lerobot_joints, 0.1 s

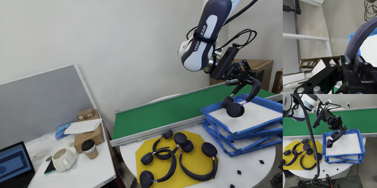R joints 2 21 -11 -116 -42 97 37, 425 -247 318, -56 -63 -55, 13 58 -80, 12. Camera 58 315 599, 90 -17 -40, -28 -93 -24
{"j1.pos": 2.3, "j2.pos": 21.1, "j3.pos": -11.5, "j4.pos": -116.0, "j5.pos": -42.3, "j6.pos": 96.9, "j7.pos": 36.7, "grip.pos": 13}

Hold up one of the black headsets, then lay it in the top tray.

{"j1.pos": -3.8, "j2.pos": 18.4, "j3.pos": -11.5, "j4.pos": -119.0, "j5.pos": -37.4, "j6.pos": 109.3, "j7.pos": 25.3, "grip.pos": 0}
